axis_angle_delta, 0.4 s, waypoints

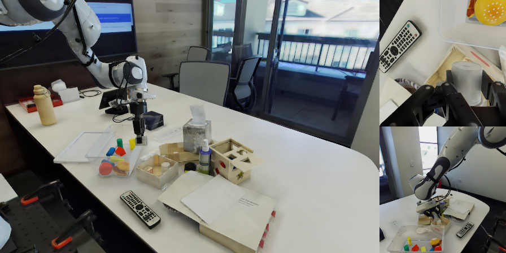R 576 125 166, -27 -26 -93, 70 60 -37, 38. Camera 41 -599 649, 69 58 -43, 64 -77 -1

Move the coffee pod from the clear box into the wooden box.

position: 0.6 -7.9 -0.4; rotation: 0.18 -0.05 0.98 10.4; gripper: 0.0
